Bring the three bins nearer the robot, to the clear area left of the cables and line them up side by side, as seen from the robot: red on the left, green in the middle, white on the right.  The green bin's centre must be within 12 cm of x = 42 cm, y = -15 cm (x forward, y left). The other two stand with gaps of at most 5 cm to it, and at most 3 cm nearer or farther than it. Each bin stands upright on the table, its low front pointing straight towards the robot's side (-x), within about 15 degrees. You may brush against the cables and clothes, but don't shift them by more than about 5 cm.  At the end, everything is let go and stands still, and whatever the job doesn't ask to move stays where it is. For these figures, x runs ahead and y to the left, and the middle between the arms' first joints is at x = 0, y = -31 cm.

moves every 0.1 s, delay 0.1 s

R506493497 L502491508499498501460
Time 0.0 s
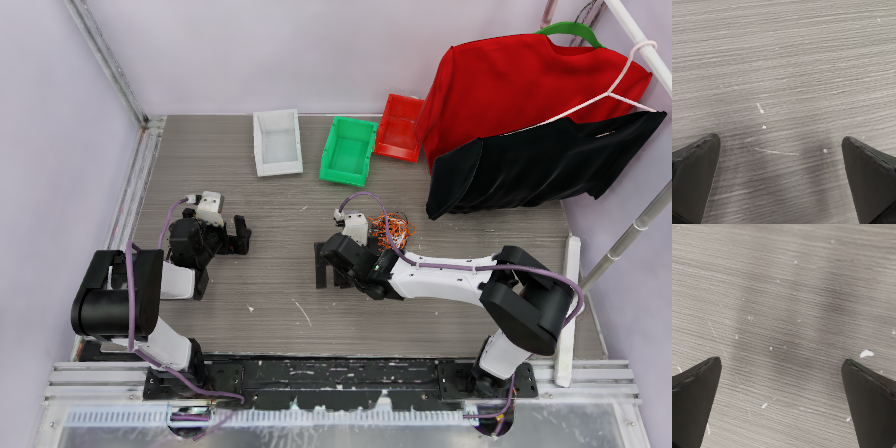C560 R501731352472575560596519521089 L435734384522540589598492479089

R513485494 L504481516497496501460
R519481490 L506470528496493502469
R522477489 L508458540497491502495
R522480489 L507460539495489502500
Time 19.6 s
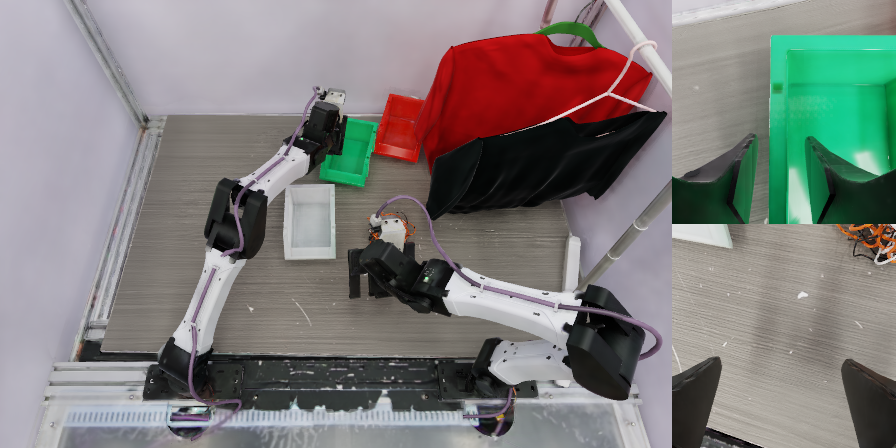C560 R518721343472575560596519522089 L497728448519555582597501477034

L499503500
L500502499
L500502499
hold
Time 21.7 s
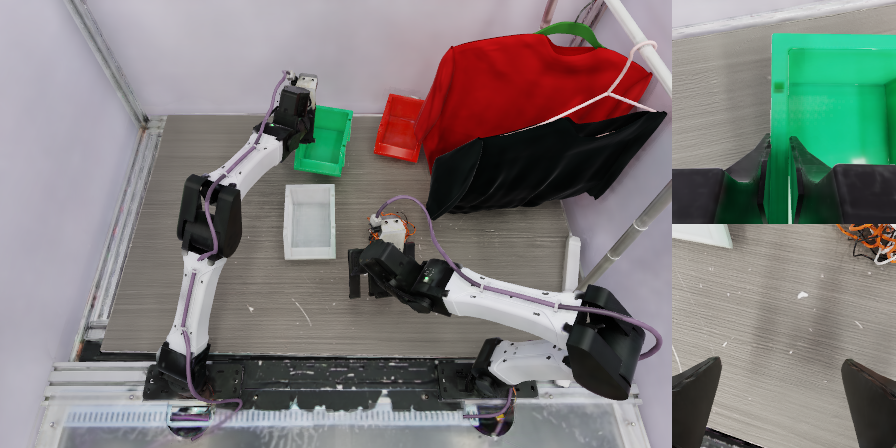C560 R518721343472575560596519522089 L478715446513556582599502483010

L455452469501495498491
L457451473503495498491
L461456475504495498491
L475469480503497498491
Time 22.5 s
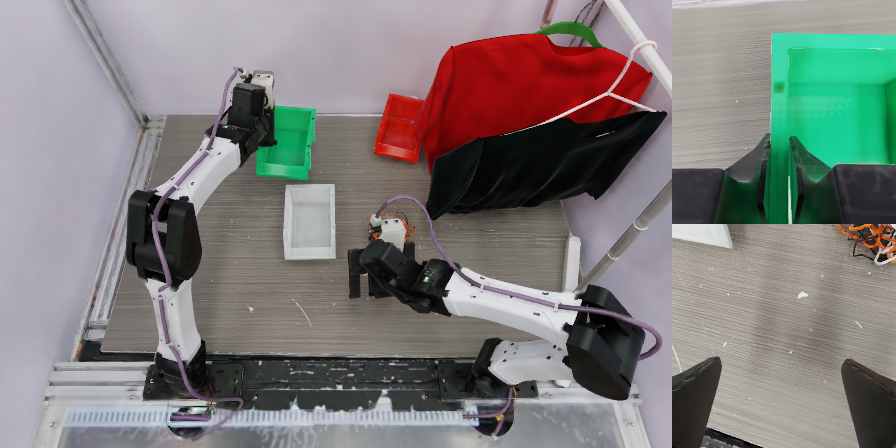C560 R518721343472575560596519522089 L456702430505559581600503492010

L477473478506497497491
L478479475506497498491
L475489467504497498491
L480488475504497498491
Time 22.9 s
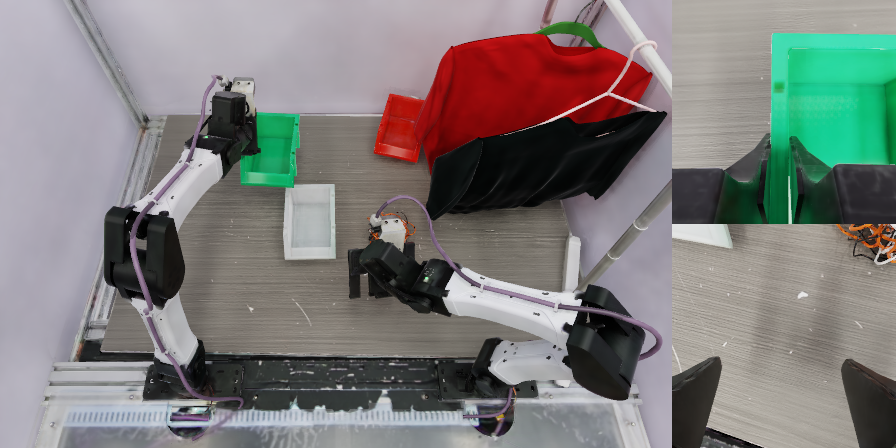C560 R518721343472575560596519522089 L447699421501559581600503497010

L482489477506498498491
L484493476507498497491
L482503468506498498491
L486499477506499498491
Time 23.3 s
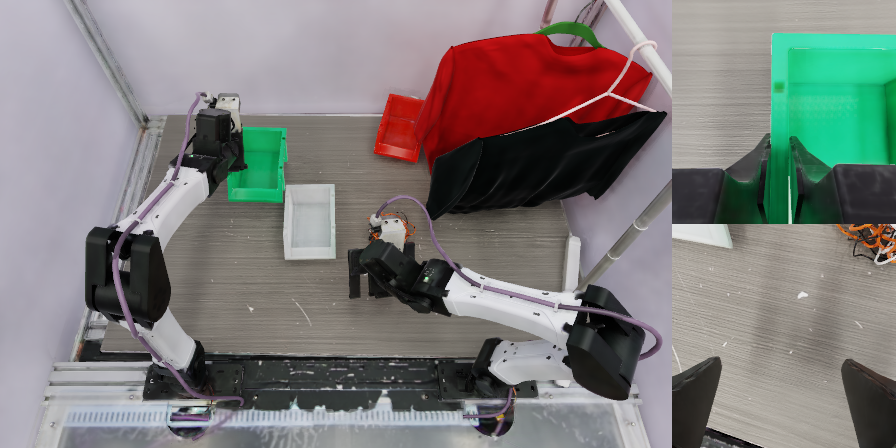C560 R518721343472575560596519522089 L441702411498560580600503500010

L489500482507499498491
L493504483508500497491
L492515477507501497491
L494510482506501498491
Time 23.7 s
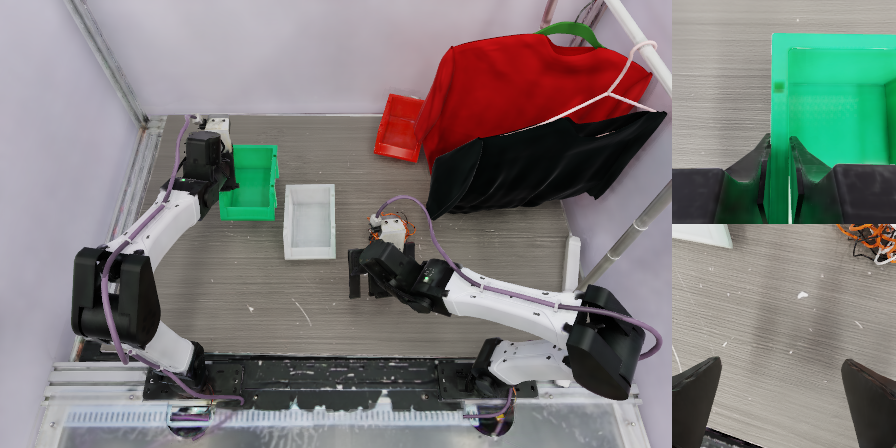C560 R518721343472575560596519522089 L436707402496560580600503502010

L497510487507501498491
L502511491509501498491
L502518487508501497491
L503515490507501498491
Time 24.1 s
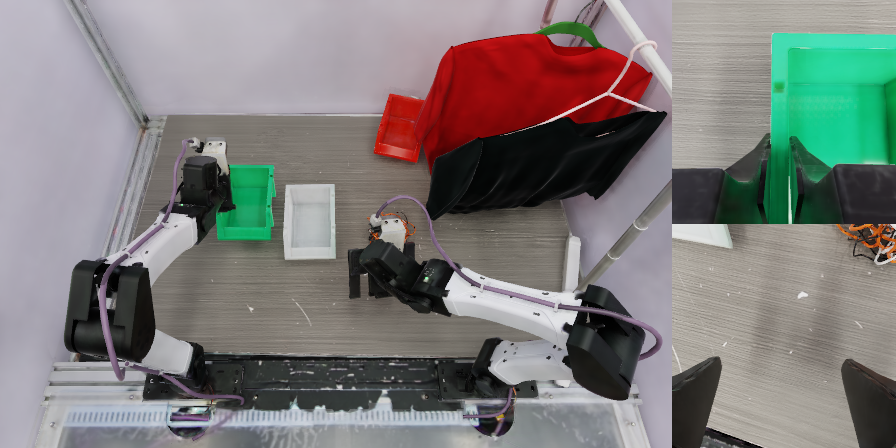C560 R518721343472575560596519522089 L434716394496560580600503502010

L504508497508501498491
L506502502509501497491
L505502503509501497491
L505504501507501498491
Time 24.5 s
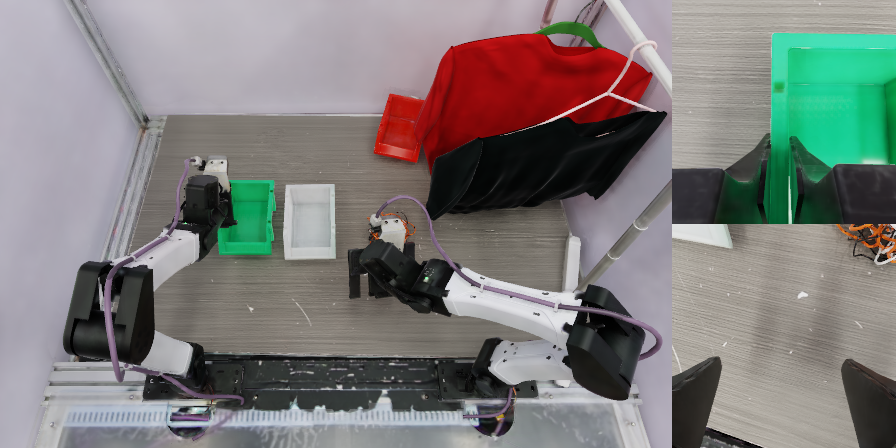C560 R518721343472575560596519522089 L433723390496559581600503502010

L505503502506501498491
L505503502505501498491
L505504503504501498491
L506506502503501498491
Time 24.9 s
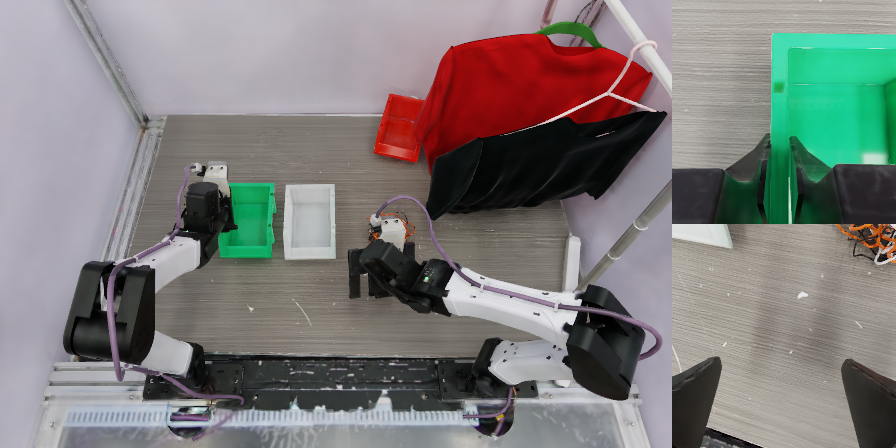C560 R518721343472575560596519522089 L433725389497557582600502502010

L506508502503501498491
L506507502503501498491
L505504502503501498491
L505502502
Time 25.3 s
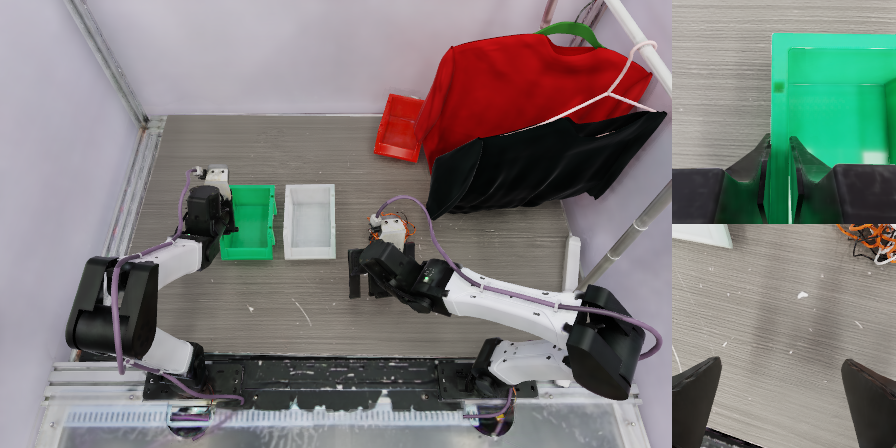C560 R518721343472575560596519522089 L433728390497556583600502502010

L505501500
L505501500
L505502500
L505501500
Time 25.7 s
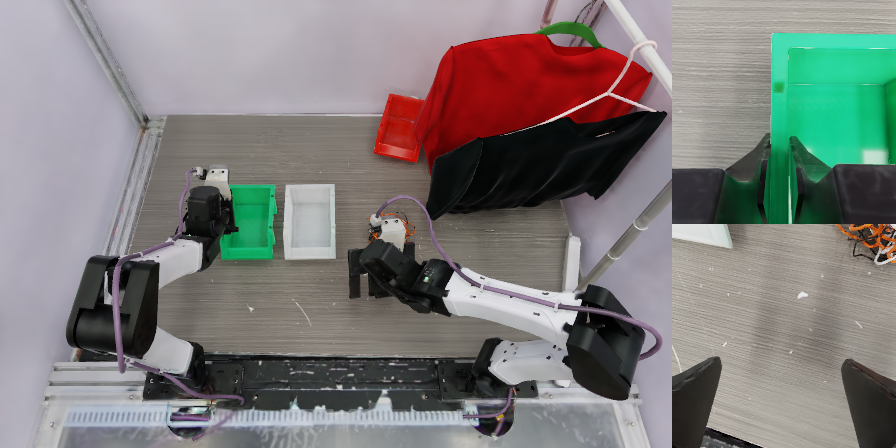C560 R518721343472575560596519522089 L433728390497555583600502502010

L505501500
L505501500
L504501500
L502500500
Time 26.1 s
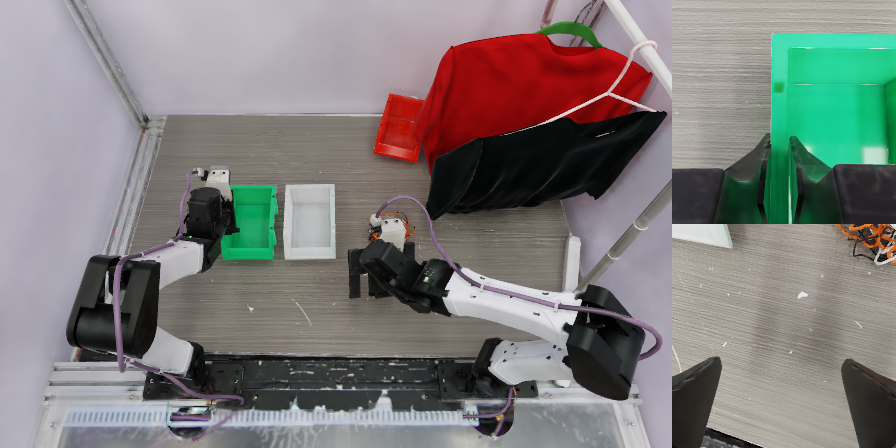C560 R518721343472575560596519522089 L434728390498555584600502502010

hold
hold
hold
L500500500500499500537
L500499500500499500537
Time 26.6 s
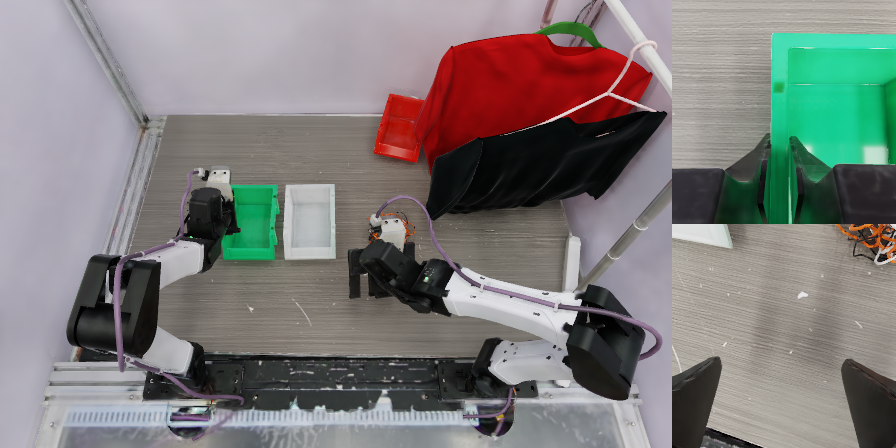C560 R518721343472575560596519522089 L435728390499554584600501501012

L499490502500499500533
L499481504
L504469509
L509455515
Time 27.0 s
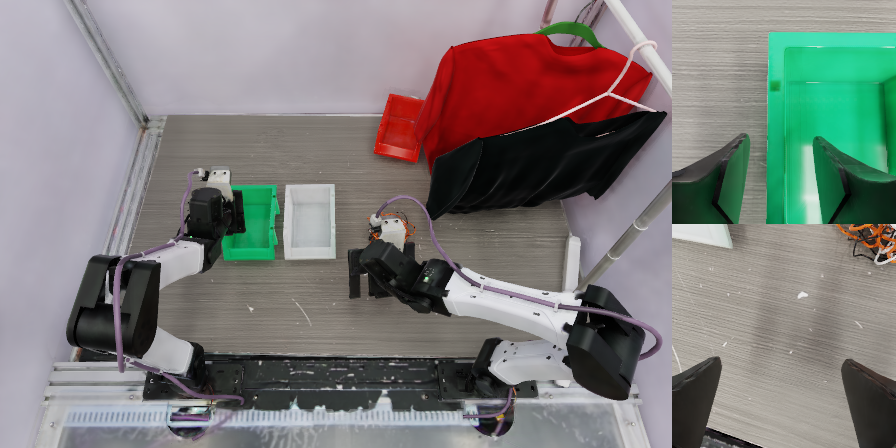C560 R518721343472575560596519522089 L435727390499556583600500501046

L522449523503501500500
L531453524502502500500
L534467522502504501500
L533478522503505501500
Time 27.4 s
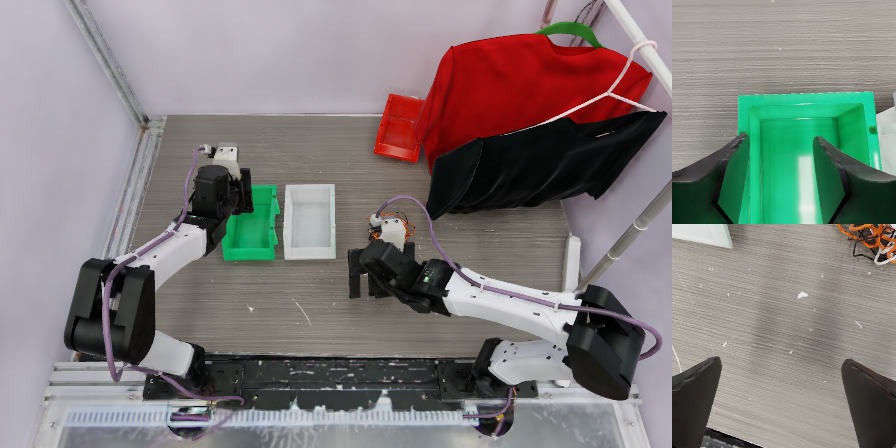C560 R518721343472575560596519522089 L444713397504550586600498496046

L531488521503506501500
L519492516502503501500
L523484521507505500500
L528478525511508499500
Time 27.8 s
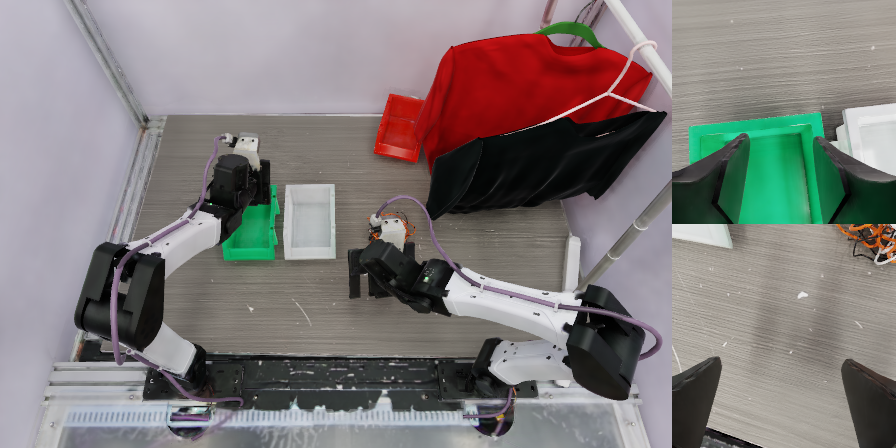C560 R518721343472575560596519522089 L454712401510551586599498489046

L536475530514511498500
L542476533515513498507
L544475533516514498507
L543474532516514498505
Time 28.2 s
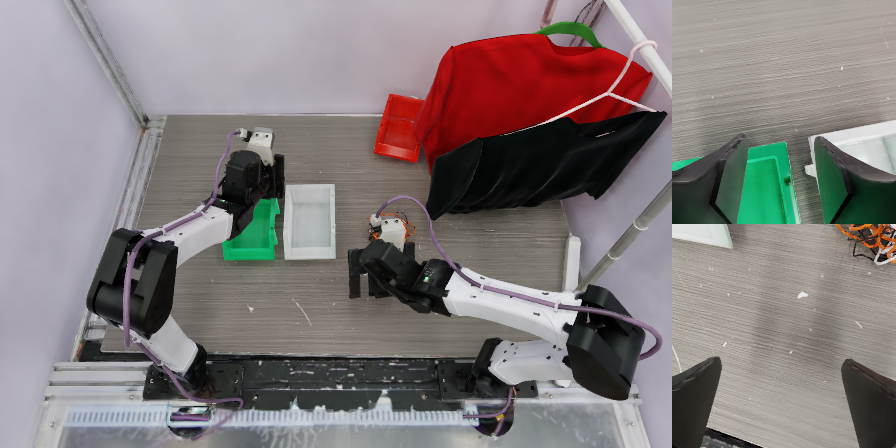C560 R518721343472575560596519522089 L463711407519544588598496481050

L543474532517515498500
L544474532517515498500
L546475533517515498500
L534477525514511499500
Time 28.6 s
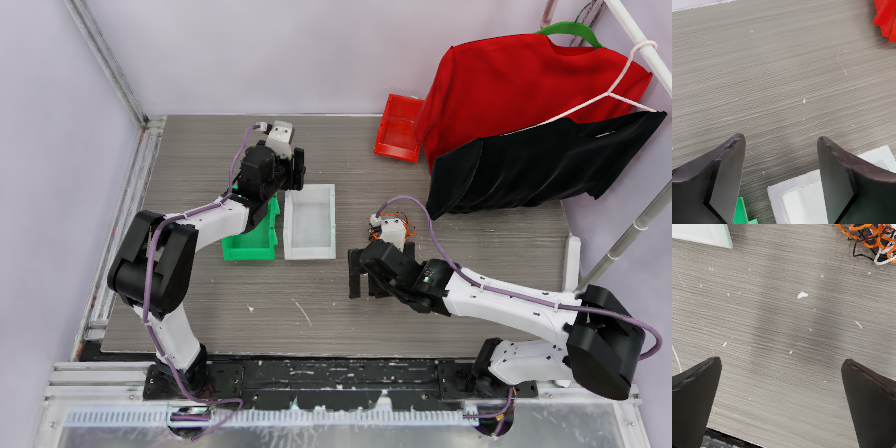C560 R518721343472575560596519522089 L475710415531534589595496468053

L535478524513510499500
L535478525513509499500
L542478530514510499500
L534483523511508500500
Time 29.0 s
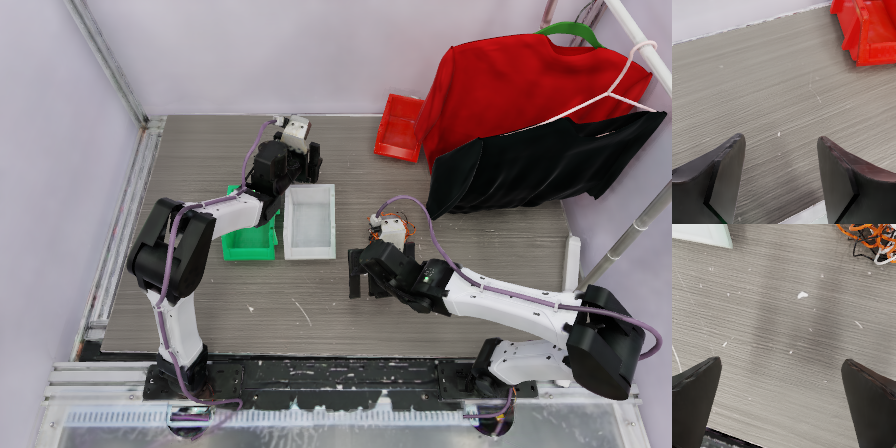C560 R518721343472575560596519522089 L486709421540526588591496459053

L533486522509506501500
L534485523507503501500
L540484529507502501500
L531488522505501501500
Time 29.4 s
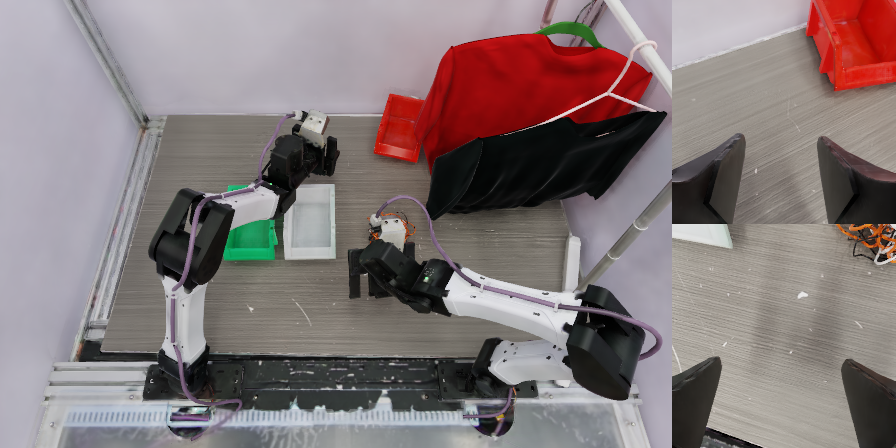C560 R518721343472575560596519522089 L497708427546520586588497453053

L528496520503500502500
L526501522501498503500
L530500528501497503500
L525501522500498504500
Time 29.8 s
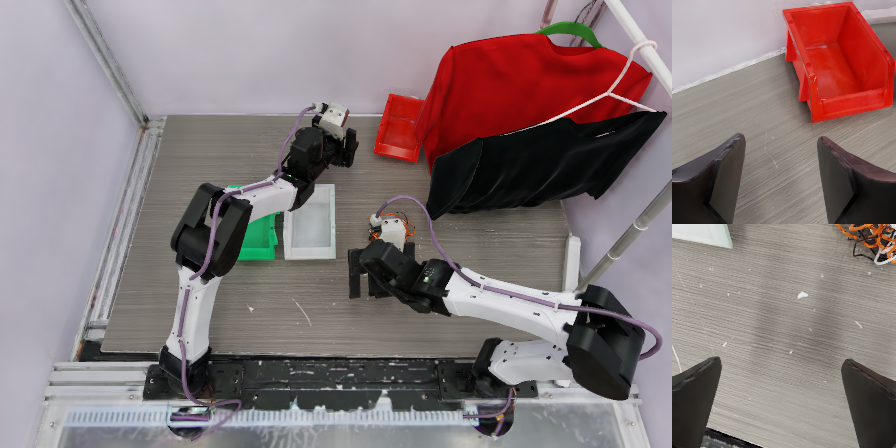C560 R518721343472575560596519522089 L508707433549516586587498451053

L521503517499498504500
L515504515499497504500
L513501517500497503500
L512502515500497503500
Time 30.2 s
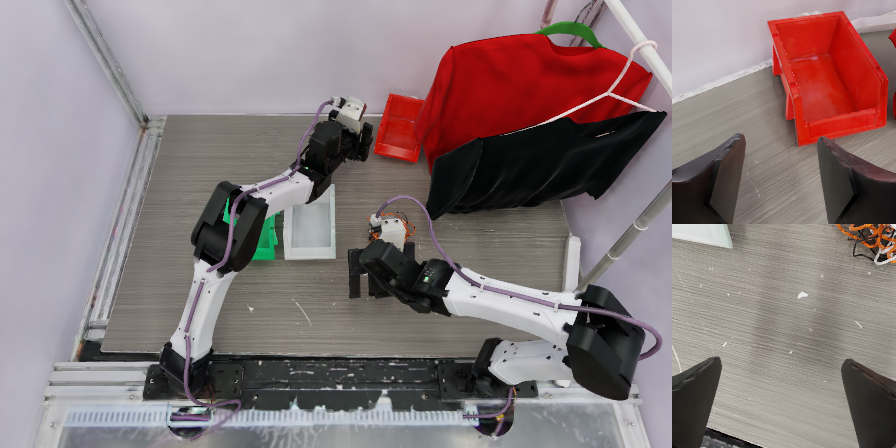C560 R518721343472575560596519522089 L517708438549517585587498450053

L511502512500497503500
L507500510500497503500
L506498509500498503500
L504498508500498503500
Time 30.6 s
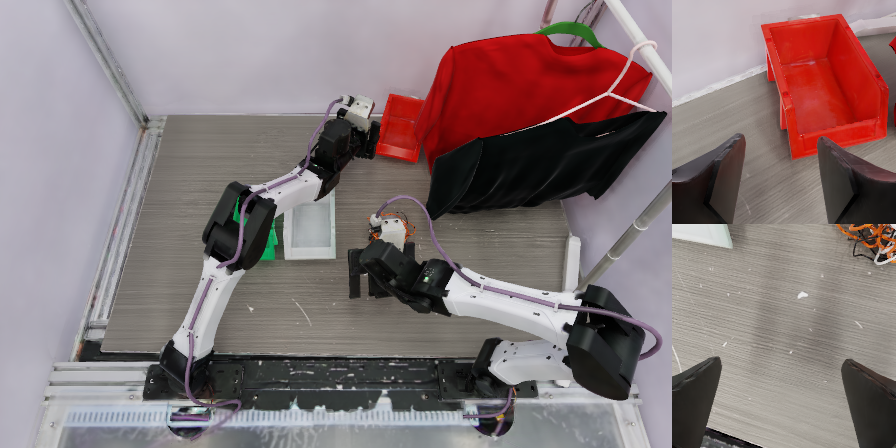C560 R518721343472575560596519522089 L521710440549517586587499451053

L505497509500498502500
L505498509500498502500
L506499508500498502500
L503499506500498502500
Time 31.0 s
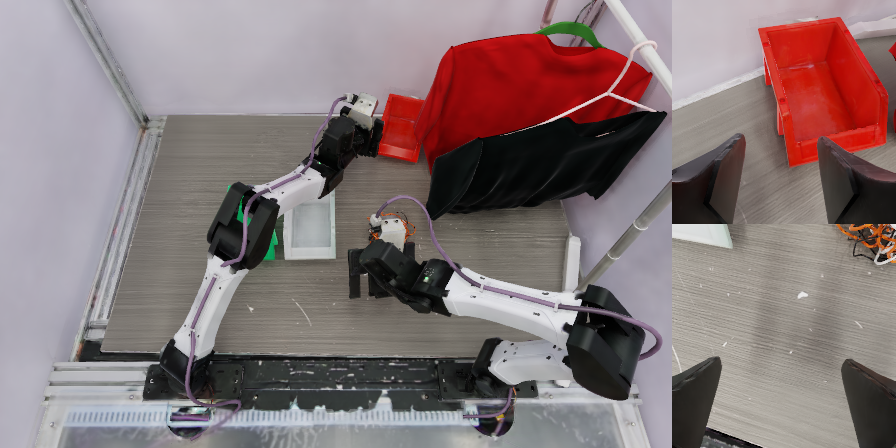C560 R518721343472575560596519522089 L523710442549517586587499451053

L501498505500498502500
L499496504501498502500
L499495505501498502500
L499495505501498502500
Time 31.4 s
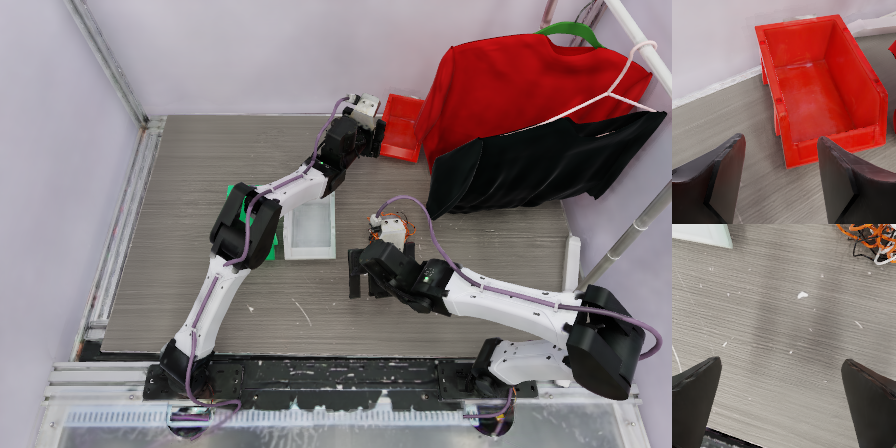C560 R518721343472575560596519522089 L524711442549518585587499451053

L499495505
L498495504
L498498502
hold
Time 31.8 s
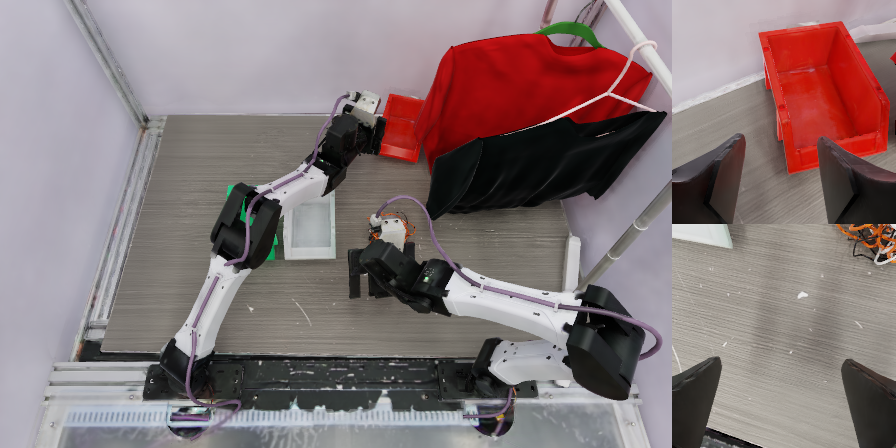C560 R518721343472575560596519522089 L524710443547517586588499452053

hold
hold
hold
hold
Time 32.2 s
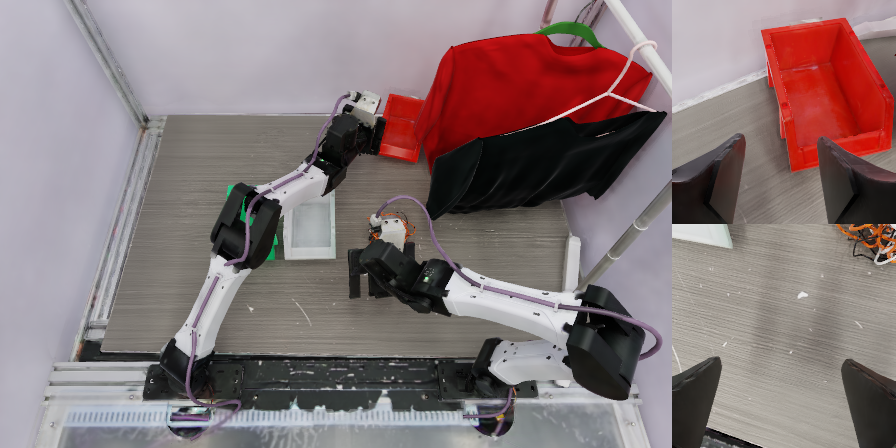C560 R518721343472575560596519522089 L523710443547518586588501452053

L507507508503500498500
L513514517506499496500
L515523521506499496500
L513527519505499497500
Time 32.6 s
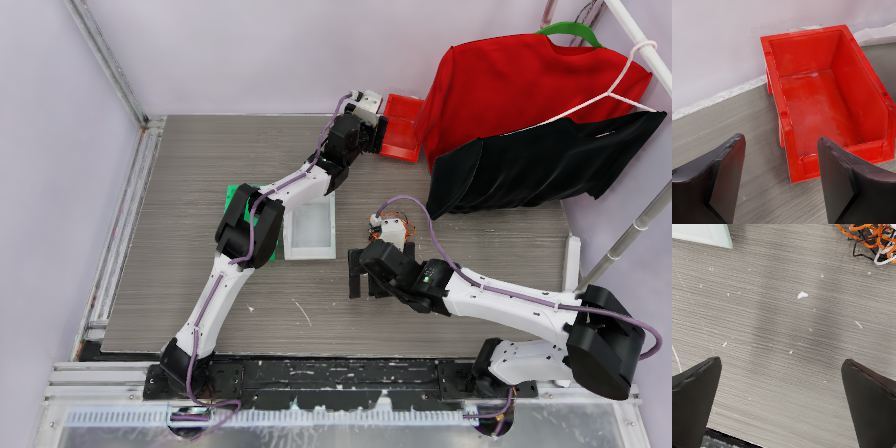C560 R518721343472575560596519522089 L525712446547515587588501453053

L509521514505499497500
L507506513506499496500
L505492509506499496500
L505489508506500496489
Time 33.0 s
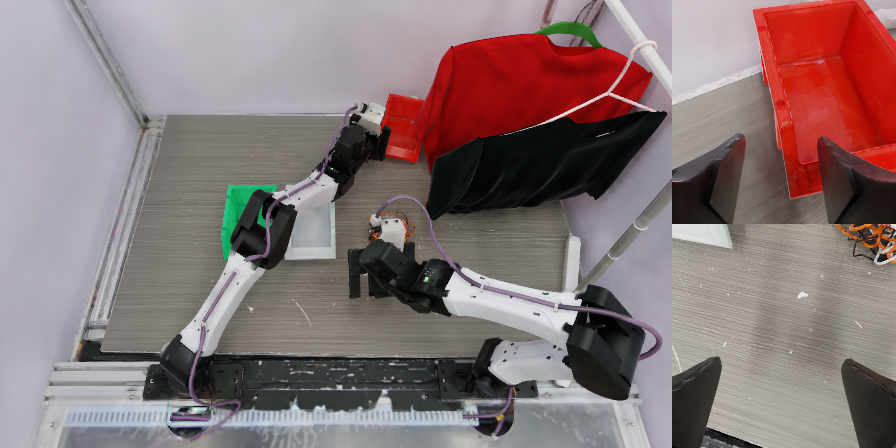C560 R518721343472575560596519522089 L528724450546515588588501453053

L504492507504500497489
L504496507504500497491
L503503506
L502507505
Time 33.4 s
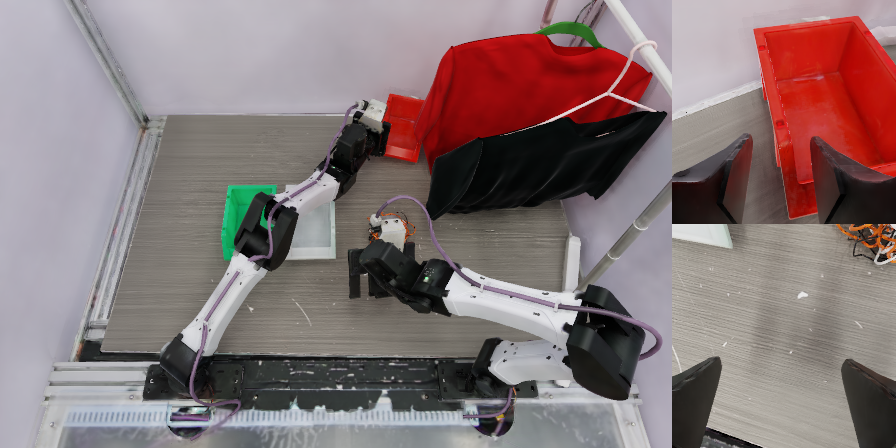C560 R518721343472575560596519522089 L529723453546511588589501454042

L502507505
L502504505
L501501503
hold
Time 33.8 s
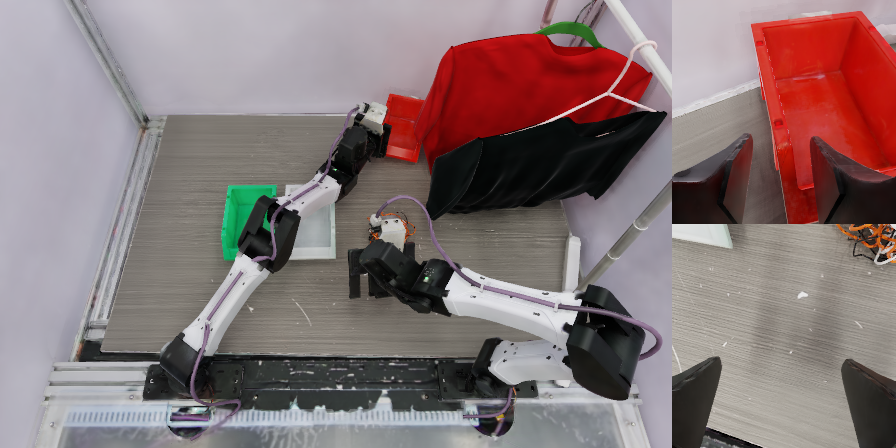C560 R518721343472575560596519522089 L530725454546509588589501454042

hold
hold
hold
L499500501500500500460
L499500501500500500460
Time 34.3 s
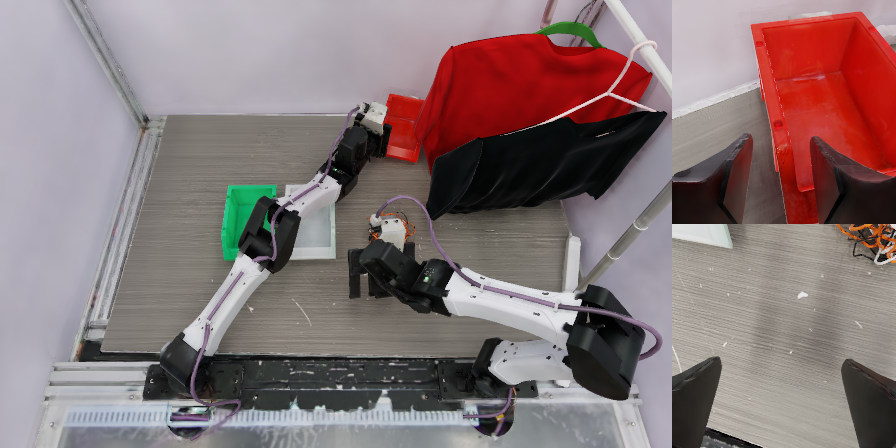C560 R518721343472575560596519522089 L530725454546509588589501454035

L499499501500500500473
L500500500500501500491
L500500500500501500491
L499500500500500500491
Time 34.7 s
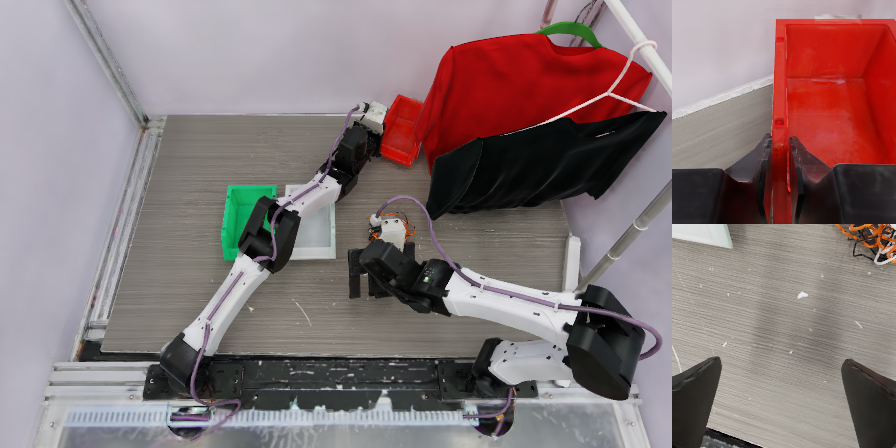C560 R518721343472575560596519522089 L530725454546509588589501454010

L496490499
L494481498
L480472495
L466463493499499500491
L457457492501498500491
L451452497503496498491
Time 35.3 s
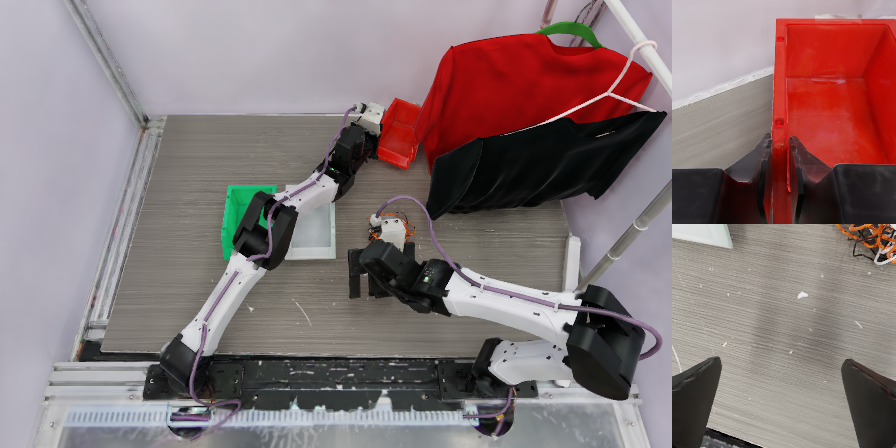C560 R518721343472575560596519522089 L526724451545514588589501454010

L450450499506496497491
L465452499507497495491
L468448496509498495491
L468444495509498494491
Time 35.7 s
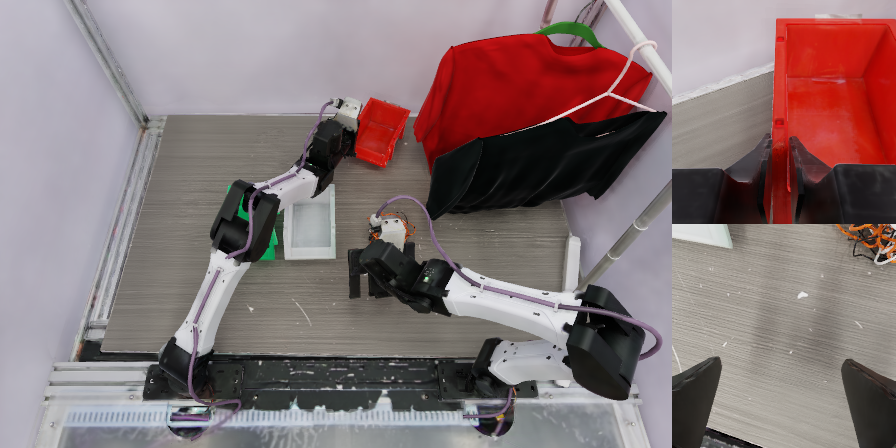C560 R518721343472575560596519522089 L511721451540519590591502459010

L462444492509497495491
L471444494509498494491
L466442495510496494491
L463445494510496495491
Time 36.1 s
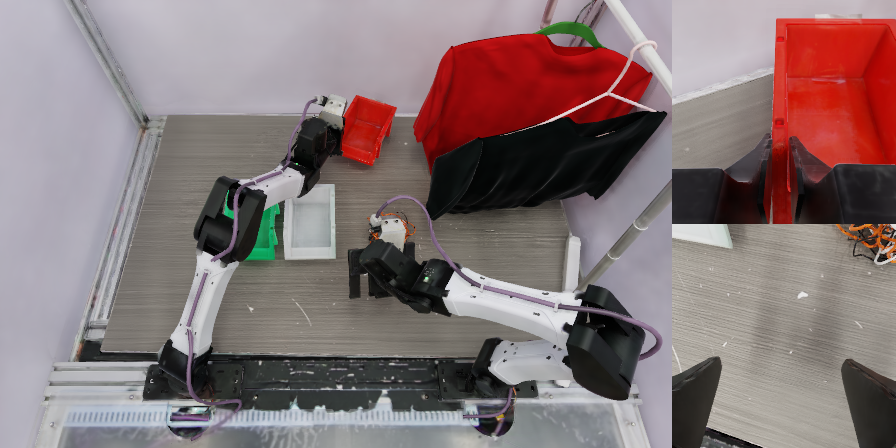C560 R518721343472575560596519522089 L501716449537519591593502462010

L458451489508496496491
L466454491508497496491
L465453491509496495491
L464453489510496495491
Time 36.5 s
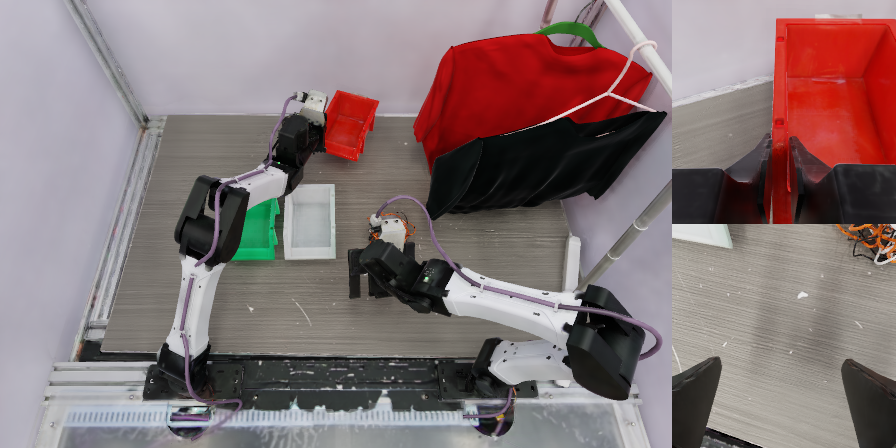C560 R518721343472575560596519522089 L490711447532518593594502467010

L460456485509495496491
L467458488508496496491
L465455489509495496491
L463456487509495496491
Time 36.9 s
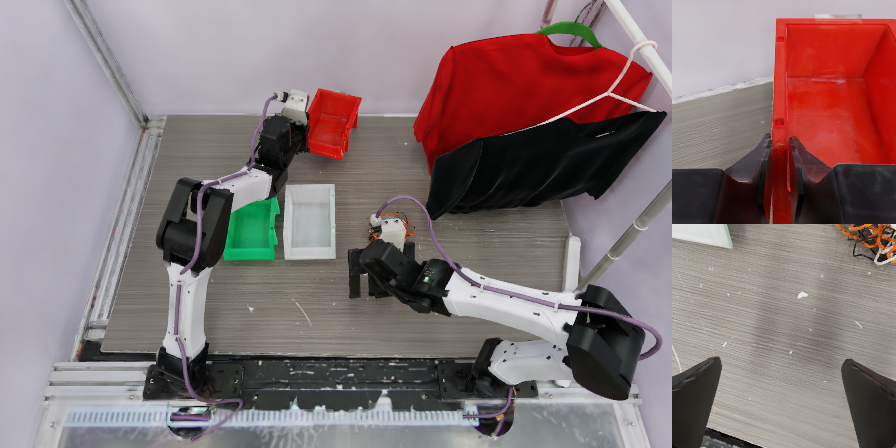C560 R518721343472575560596519522089 L479707443527518595596502472010

L458460482508494497491
L465463485508495497491
L464462485509495497491
L464464483509495497491
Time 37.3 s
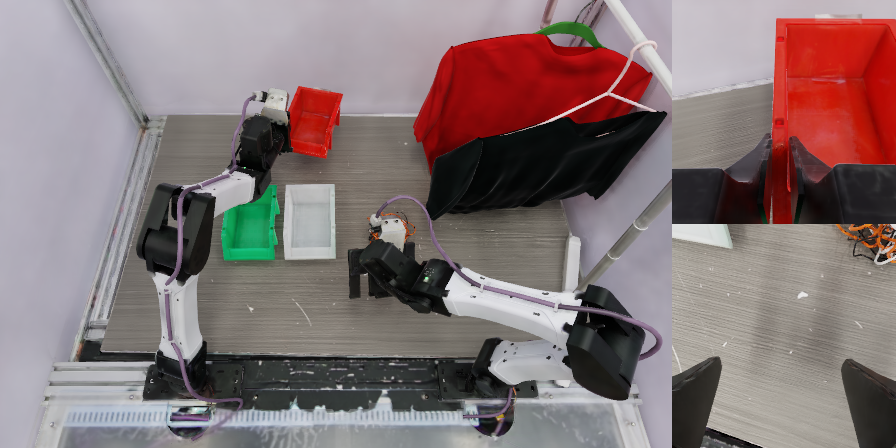C560 R518721343472575560596519522089 L468703440522517596598502478010

L459467479507494497491
L466468483508495497491
L465466483508495497491
L465469480508496497491
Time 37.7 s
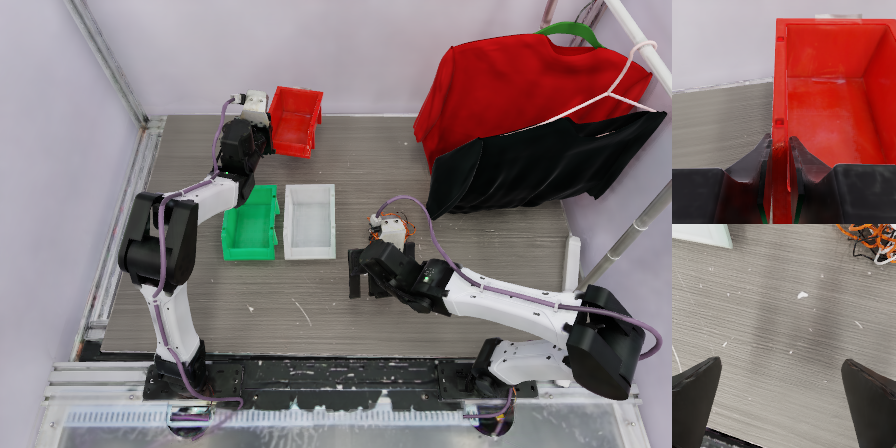C560 R518721343472575560596519522089 L457699435515516597599502484010

L460474475507495498491
L467474480507496498491
L467473480508496498491
L469474478508497498491
